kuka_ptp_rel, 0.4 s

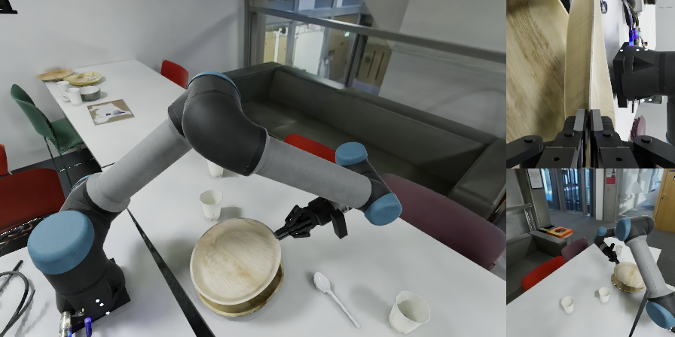R joints -210 -40 66 -48 -104 88, 463 -184 135, -91 23 -36, -33 16 93, 3. Camera 87 -523 735, 49 63 -60, 80 -60 3

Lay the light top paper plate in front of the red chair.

PTP_REL {A1 -0.39, A2 1.62, A3 -9.22, A4 8.13, A5 9.81, A6 3.97}
GRIP(0.2)
